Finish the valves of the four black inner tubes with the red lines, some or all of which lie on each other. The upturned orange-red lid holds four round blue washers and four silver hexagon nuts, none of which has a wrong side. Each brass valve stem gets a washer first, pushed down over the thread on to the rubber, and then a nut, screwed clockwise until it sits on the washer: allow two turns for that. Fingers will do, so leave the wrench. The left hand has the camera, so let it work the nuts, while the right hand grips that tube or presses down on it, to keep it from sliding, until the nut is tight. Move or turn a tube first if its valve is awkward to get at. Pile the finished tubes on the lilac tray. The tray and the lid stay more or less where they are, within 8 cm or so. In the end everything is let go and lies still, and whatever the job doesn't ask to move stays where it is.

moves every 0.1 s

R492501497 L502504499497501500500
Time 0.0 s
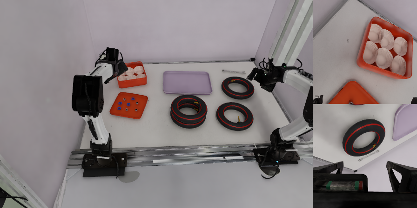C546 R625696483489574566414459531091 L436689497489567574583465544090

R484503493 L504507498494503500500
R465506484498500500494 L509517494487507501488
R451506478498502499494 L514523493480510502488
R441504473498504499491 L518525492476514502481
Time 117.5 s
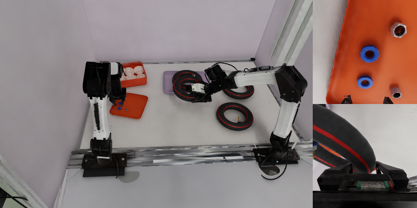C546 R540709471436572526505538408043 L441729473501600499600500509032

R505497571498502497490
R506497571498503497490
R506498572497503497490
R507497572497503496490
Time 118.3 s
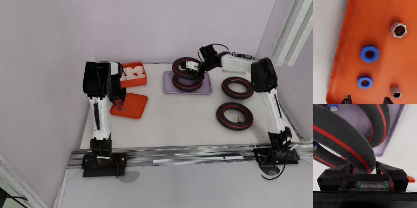C546 R539707512439572534495539408043 L441729473501600499600500509032

R506529495496498497490
R506521495498498498490
R505517496
R505514497
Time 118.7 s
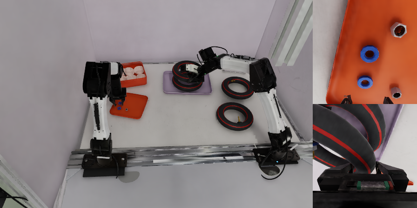C546 R540712512440574532495536407043 L441729473501600499600500509032

R505511497
R505511497
R505510497
R503505499
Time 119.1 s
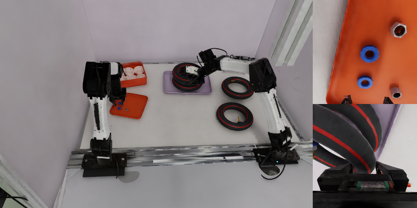C546 R541715510441575530497535407043 L441729473501600499600500509032

R502501501
R502499502
hold
hold
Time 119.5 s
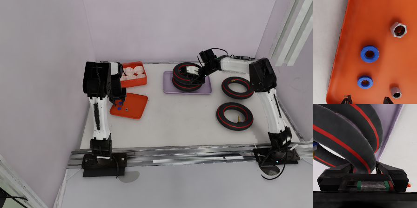C546 R541715511441574530498536407043 L441729473501600499600500509032

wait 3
R499503500
R499507500
R499512500
R499517500
R499518500
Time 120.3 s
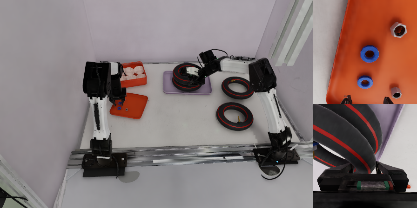C546 R541717511441575530498536407043 L441729473501600499600500509032

R499515500
R498509501
R498505501
R498504501500500501522
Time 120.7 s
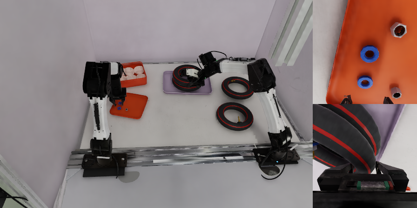C546 R541720511440574530498536407045 L441729473501600499600500509032

R499505500500500500522
R499505499499500500518
R501507498
R502508497
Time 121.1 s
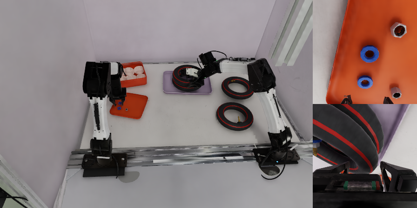C546 R541719512439573532497538407064 L441729473501600499600500509032

R502508497
R502508497
R502501497
R502494497
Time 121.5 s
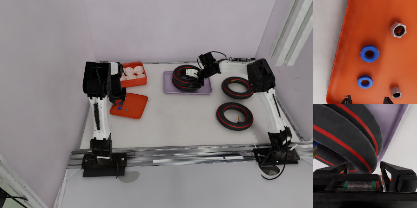C546 R541720512440574531498537407064 L441729473501600499600500509032

R502478497
R501462498
R508453487501509500500
R517450474502517501500
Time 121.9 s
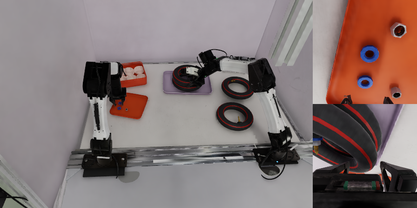C546 R541717511441575529498535406064 L441729473501600499600500509032

R530460455501527501500
R533459451504534502500
R531461452507539503500
R532467456508543504500
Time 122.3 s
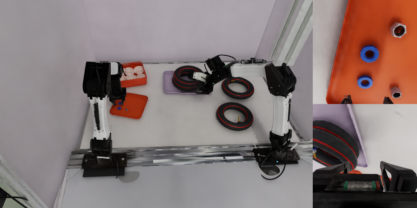C546 R552714492453580538478531408064 L441729473501600499600500509032

R535472460508545504500
R539475460508547504500
R542475461508548504500
R545477459508548504500
